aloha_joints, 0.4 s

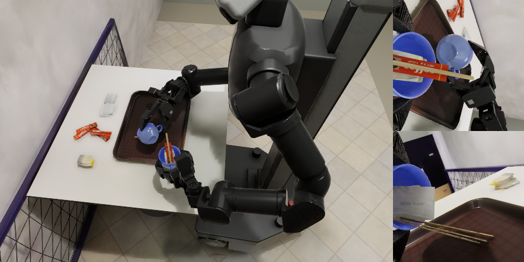R joints -3 0 4 -81 -106 58 -27, 409 81 105, 35 87 -34, -41 -18 -89, 84. L joints 39 22 9 -114 8 -4 -47, 295 160 113, 56 -75 -34, -80 -60 0, 84. Camera 93 697 1053, 10 -58 -81, -99 -16 0
[0.683, 0.391, 0.151, -1.993, 0.132, -0.070, -0.829, 0.91, -0.060, -0.004, 0.065, -1.420, -1.845, 1.005, -0.478, 0.91]

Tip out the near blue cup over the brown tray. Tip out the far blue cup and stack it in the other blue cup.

[0.683, 0.391, 0.151, -1.993, 0.132, -0.070, -0.829, 0.75, 0.055, -0.006, 0.227, -1.547, -2.615, 0.256, -0.916, 0.75]
